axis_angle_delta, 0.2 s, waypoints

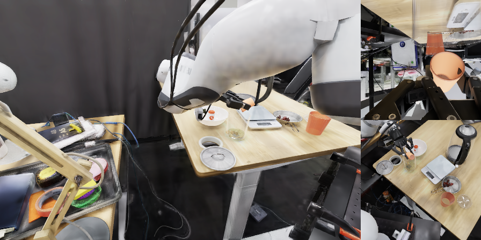R 505 -51 142, -62 -68 -39, 73 -68 2, 38. Camera 216 540 411, 65 -59 -48, -67 -74 -1

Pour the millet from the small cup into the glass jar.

position: -0.3 -0.1 -0.6; rotation: 0.08 0.78 -0.62 2.3; gripper: 0.0
